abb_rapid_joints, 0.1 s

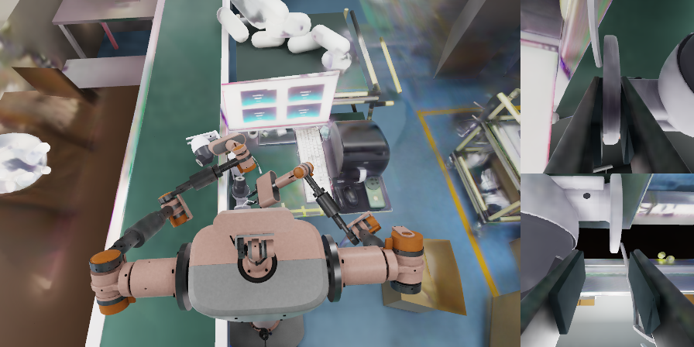R joints 130 -87 -124 -74 64 82 123, 401 35 107, -5 73 -68, -100 -6 0, 31. L joints -134 -101 156 -75 14 104 98, 650 156 236, 66 37 -65, -45 89 5, 8. Camera -160 -15 1309, 50 0 -87, -5 -100 -3
T_ROB_R: MoveAbsJ [130.0,-87.4,-123.6,-74.4,63.6,81.9,122.8], vmax, fine, tool0;
T_ROB_R: g_MoveTo 31.3;
T_ROB_L: MoveAbsJ [-134.2,-100.6,155.6,-74.8,14.1,103.7,97.5], vmax, fine, tool0;
T_ROB_L: g_MoveTo 8.2;

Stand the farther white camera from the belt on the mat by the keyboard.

T_ROB_R: MoveAbsJ [129.8,-87.4,-123.7,-74.3,63.6,81.8,122.7], vmax, fine, tool0;
T_ROB_L: MoveAbsJ [-136.0,-100.7,154.4,-75.0,8.7,101.7,94.6], vmax, fine, tool0;
T_ROB_L: g_MoveTo 0.0;
